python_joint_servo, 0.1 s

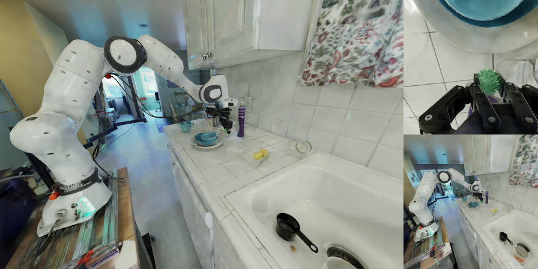R joints 2 37 -3 -89 -1 137 14, 753 -11 271, 19 -5 -98, 22 97 0, 31. Camera 215 -601 585, 46 80 -38, 85 -52 -7
arm.servo_j([0.031, 0.642, -0.044, -1.548, -0.019, 2.383, 0.241])
arm.gripper.move(0.031)

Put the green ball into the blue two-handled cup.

arm.servo_j([0.029, 0.640, -0.042, -1.544, -0.018, 2.380, 0.237])
arm.gripper.move(0.000)
